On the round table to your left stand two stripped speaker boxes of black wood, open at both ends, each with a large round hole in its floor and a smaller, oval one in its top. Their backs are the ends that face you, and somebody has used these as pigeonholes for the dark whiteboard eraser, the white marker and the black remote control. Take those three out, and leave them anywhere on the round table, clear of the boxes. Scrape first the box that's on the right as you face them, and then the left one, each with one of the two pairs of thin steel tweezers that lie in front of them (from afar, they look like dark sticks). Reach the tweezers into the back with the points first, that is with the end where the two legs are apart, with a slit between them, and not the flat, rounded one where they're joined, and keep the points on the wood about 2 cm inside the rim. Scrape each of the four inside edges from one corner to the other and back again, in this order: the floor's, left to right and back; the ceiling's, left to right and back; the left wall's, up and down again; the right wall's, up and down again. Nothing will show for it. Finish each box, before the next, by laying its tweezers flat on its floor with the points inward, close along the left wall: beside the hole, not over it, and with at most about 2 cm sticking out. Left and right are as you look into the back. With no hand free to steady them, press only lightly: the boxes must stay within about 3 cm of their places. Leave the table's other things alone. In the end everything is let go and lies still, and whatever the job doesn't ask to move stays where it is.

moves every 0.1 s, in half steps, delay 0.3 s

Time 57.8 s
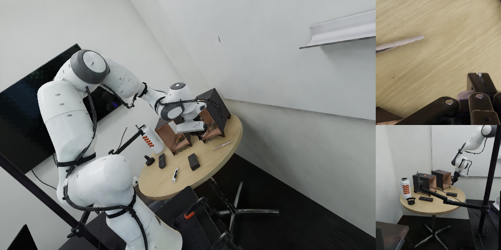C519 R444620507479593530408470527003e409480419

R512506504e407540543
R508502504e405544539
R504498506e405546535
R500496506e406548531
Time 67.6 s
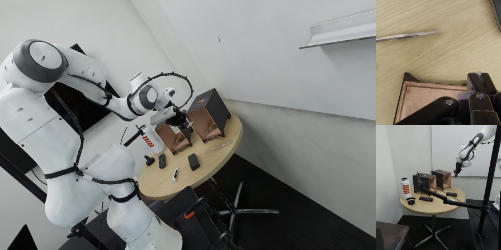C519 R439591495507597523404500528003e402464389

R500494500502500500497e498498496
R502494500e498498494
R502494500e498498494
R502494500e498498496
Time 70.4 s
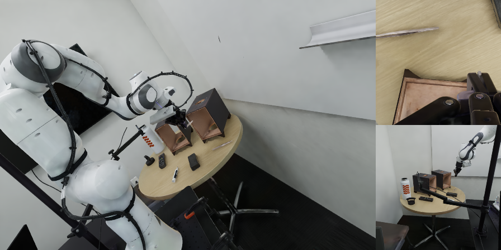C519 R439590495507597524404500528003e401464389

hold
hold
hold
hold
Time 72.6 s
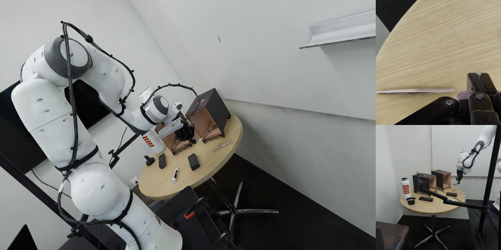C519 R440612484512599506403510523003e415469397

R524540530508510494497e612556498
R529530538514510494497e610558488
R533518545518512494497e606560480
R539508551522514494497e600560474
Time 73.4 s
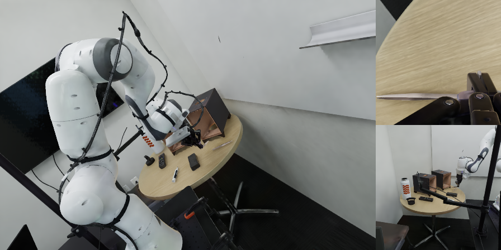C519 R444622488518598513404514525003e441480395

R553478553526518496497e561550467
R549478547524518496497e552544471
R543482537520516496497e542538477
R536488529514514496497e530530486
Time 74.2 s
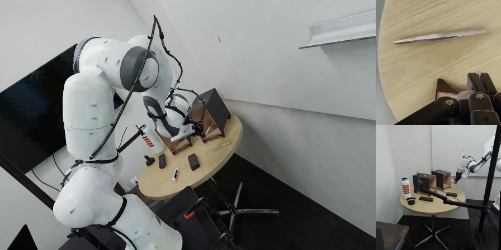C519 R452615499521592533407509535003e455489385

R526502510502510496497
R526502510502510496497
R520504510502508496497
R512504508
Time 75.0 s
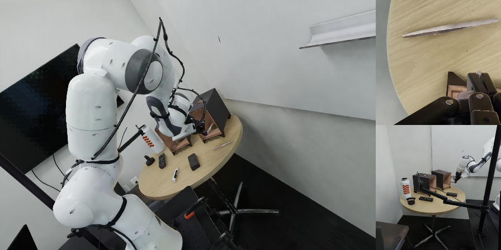C519 R455615500524591534409510539003e457491385

hold
hold
hold
R502500498
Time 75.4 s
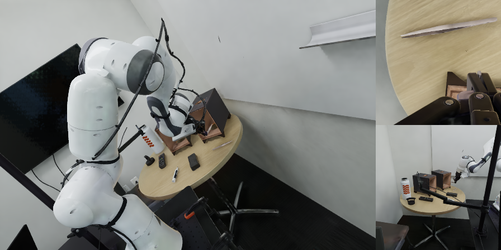C519 R455616500524591534409510540003e457492385

R502500496
R492510494502492502497
R484520492504486506497
R462534485506476510497
R444548477508466514497
R428560469508458518497
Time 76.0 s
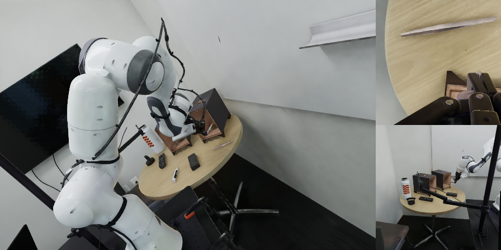C519 R455616501525591534409510539003e457492385

R421566465508454518497
R428570477508456518497
R440566491508462514497
R454552501506472512497
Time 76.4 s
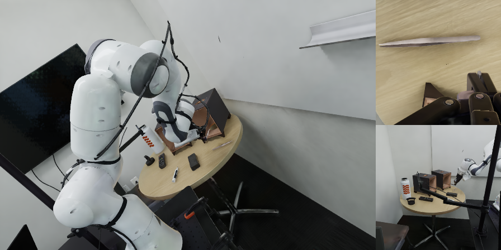C519 R449622498517590540404507526003e460496384

R468546508506482508497
R478538512504490506497
R484534512504494504497
R488524510
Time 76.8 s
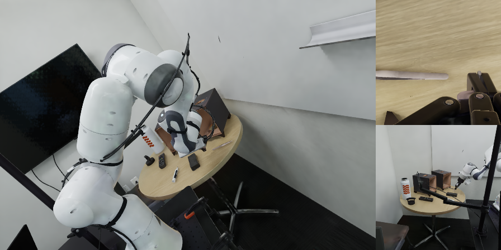C519 R443632494507590543401502511003e465504383

R492520508
R494518504
R494518502500498502497
R494518500
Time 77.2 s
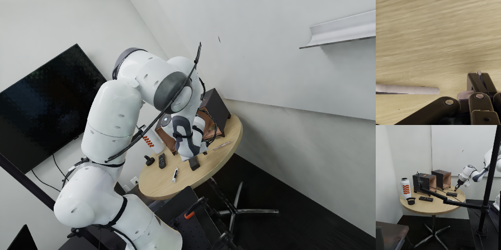C519 R441637495504590544400501508003e468509384

R494516498
R494516496
R492512498
R492508500
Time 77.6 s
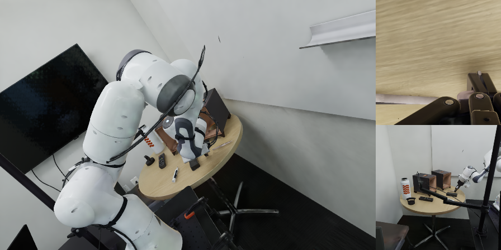C519 R441640495504590544400501508003e469512384

R492502504
R492500504
R494500504
R494500504
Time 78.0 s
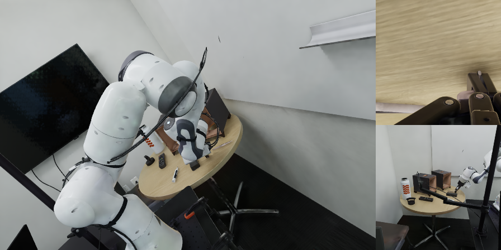C519 R441641494504590544400501507003e469513384

R494498504
R496498504
R496498502
R496496502
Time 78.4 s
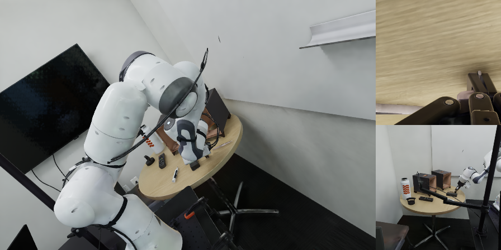C519 R441642494504590544400500507003e470513384

R498496502
R498496502
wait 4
R500498500498500500527
R500498500498500500527
R500498498498500500524
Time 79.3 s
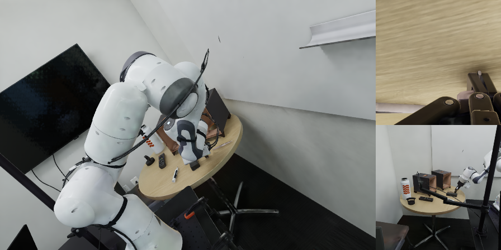C519 R440642494503590544400500507003e470514384

R500500498498500500515
R502494496504500500507
R502488496508500500500
R502480494516500498500
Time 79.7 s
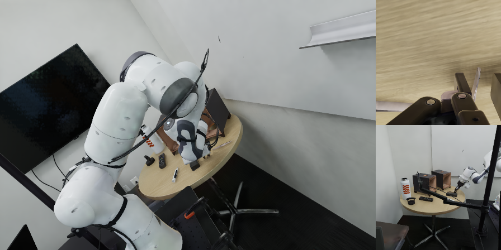C519 R440641495503590544400500508027e470514384

R502472490522500498500
R498474484522500500500
R494480482518502504500
R492488486512502504500
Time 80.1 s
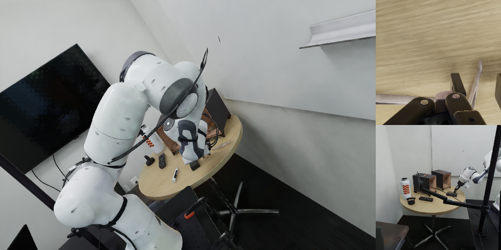C519 R441640495504588548400501507030e470514383

R492492492508502504500
R492494498
R494494498
R496492498
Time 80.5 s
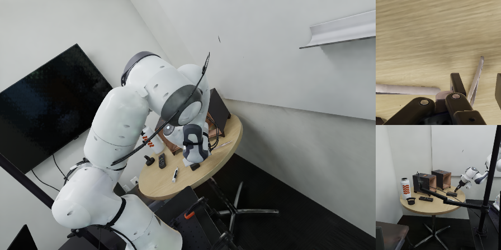C519 R441638494504584554400501507030e472516377

R498494496
R500498494
R502500494
hold
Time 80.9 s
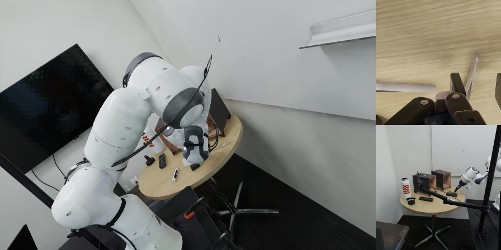C519 R440637494504583556400500507030e472517376

hold
hold
hold
hold
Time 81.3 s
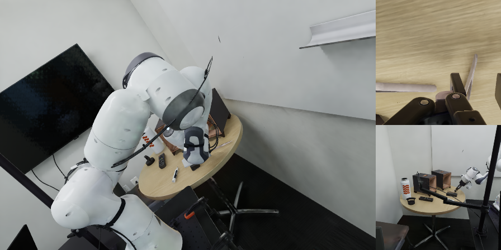C519 R440637493504583556400499508030e472517374

hold
hold
R498506504500500498494
R498512508500500500494
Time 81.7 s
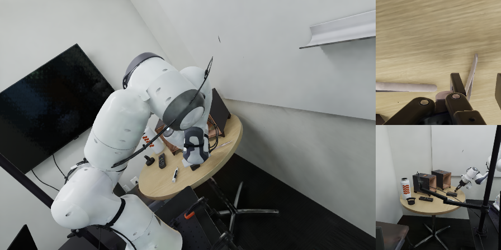C519 R440636493504583556400499508030e472517374

R498516512500502500494
R496520514
R498522516
R500524518
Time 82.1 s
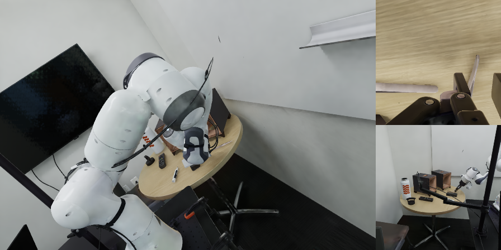C519 R441637493505583556400500508024e473518374

R502526516
R502528514
R502530510
R502532508
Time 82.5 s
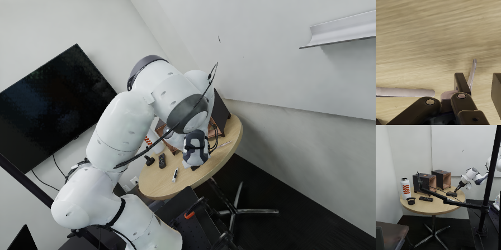C519 R440639494505583556400500509024e473520374

R504532506
R504534506
R504534504
R502532504
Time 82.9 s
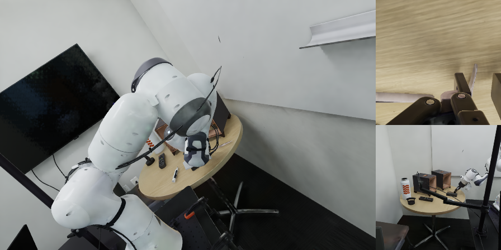C519 R440640495505582556400500509024e474523375

R502534504
R500500500500500500500
hold
hold
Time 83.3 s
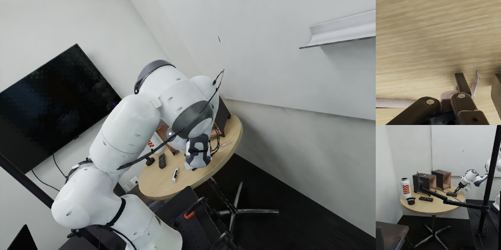C519 R440642495505582557400500509024e474525375

hold
R500500500500500500491
R500500500500500500491
R500500498500500500487
R500502498500500500493
R500504498500498500492
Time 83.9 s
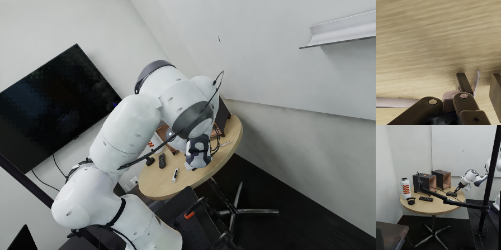C519 R440642496505582557400500509021e474525375

R500508498
R500510498498498500493
R500512498498498500495
R502510498
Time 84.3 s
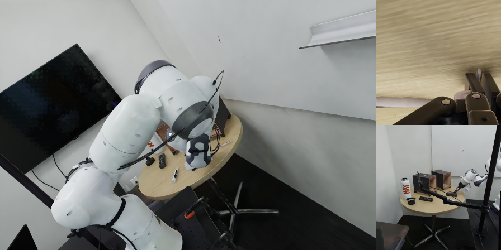C519 R440642496506582558400500509006e474525375

R502510498
R502498498
R502484498
R502456500498500500497
R502430500496502500497
R502404506488512500497
R502392508480520500497
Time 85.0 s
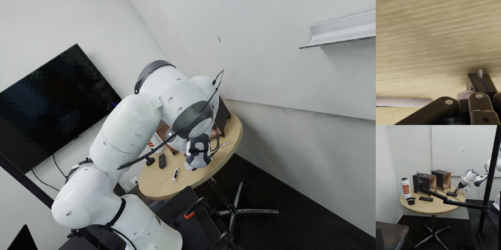C519 R440642496505582558400500509004e474525375

R502400516472524500497
R502418524464524499497
R501448534464518497497
R503470538468510496497
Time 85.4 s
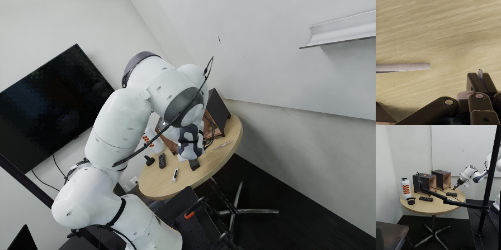C519 R439630499505584554402495517004e471515378

R509486540472504496497
R512496526482500498497
R514502522484498502497
R514506516486496504497
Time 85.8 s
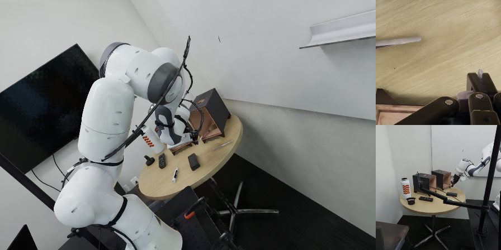C519 R437622504509591540404497528004e464502386

R512508516486496504497
R508508520488496504497
R502512520488494506497
R500512516490494506497
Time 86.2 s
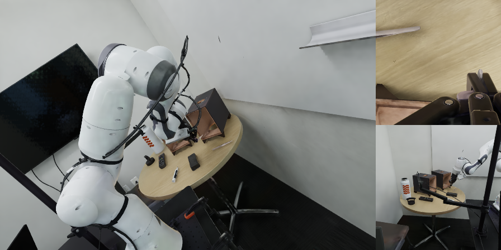C519 R437621508511594532405501530004e461501392

R500514514490494508497
R500516514488496508497
R502516510490496508497
R502514508492496508497
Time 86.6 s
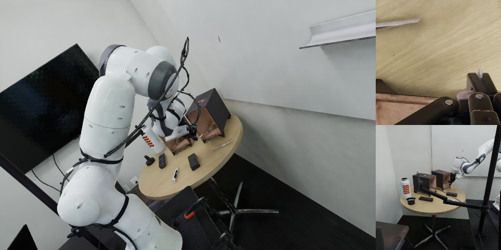C519 R438620511511595529405502530004e460501395

R502514504494494508497
R502514500494494506497
R502514498494494506497
R502512498494496506497
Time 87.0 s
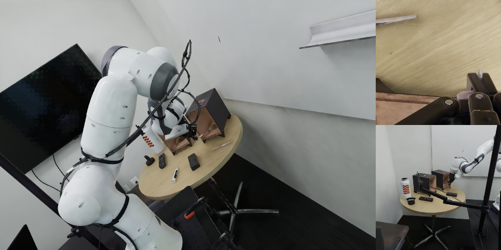C519 R437621513511596527405502530004e460502397

R502510500496496506497
R502508500498496504497
hold
hold
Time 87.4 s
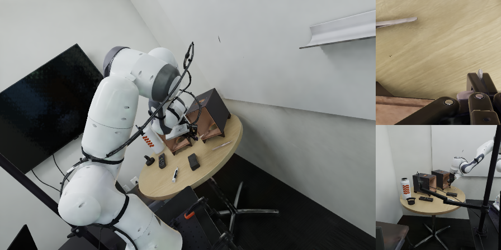C519 R438622513509596525404501530004e461504397

R500498496
R502496496
R502494496
R502494496
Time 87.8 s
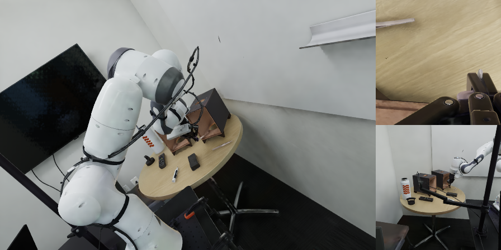C519 R438623513507597525404500528004e462506397

R500494496
R500496496
R498498496
R498500494
R498500494
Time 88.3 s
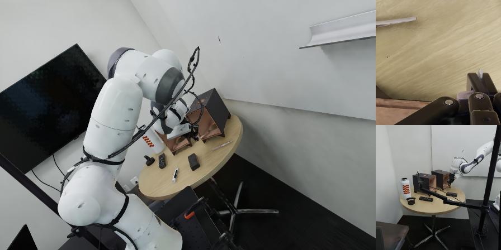C519 R438622513507597525404499528004e463506397

R500500496
hold
R502498498
R502498498
R502498498
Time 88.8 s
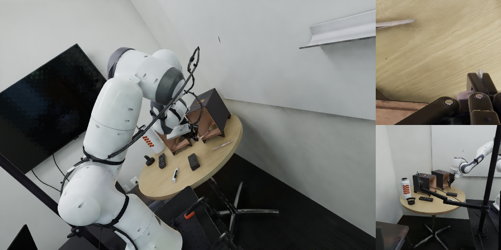C519 R437623513506597525404499528004e463506397

R502498500
R502498500
hold
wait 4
R494514514502502502497
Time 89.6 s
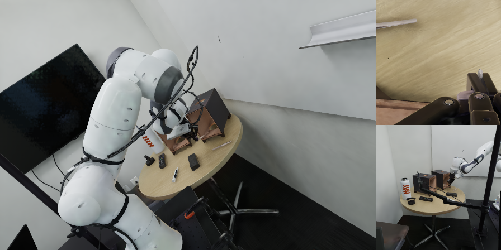C519 R438622512507597525404500528004e462505397

R486526526504504502497
R484532526506504502497
R484538526506502502497
R488536526506500504497
R492534526506500504497
R506526516506502504497
R514518506506504504497
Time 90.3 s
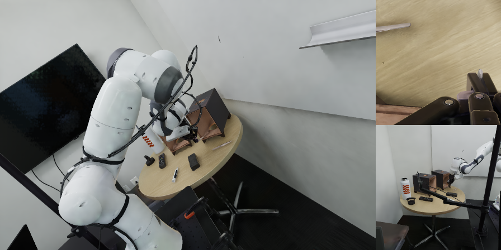C519 R436624513508597525404501529004e462506398

R534510489504508500497
R552506475504512496497
R567506467504516496497
R573508463502518498497
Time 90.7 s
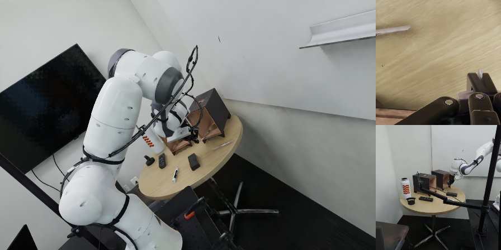C519 R436626513508596525404501529004e462506399

R575508465502520500497
R573508467502520500497
R566508473502520502497
R558508477502518502497
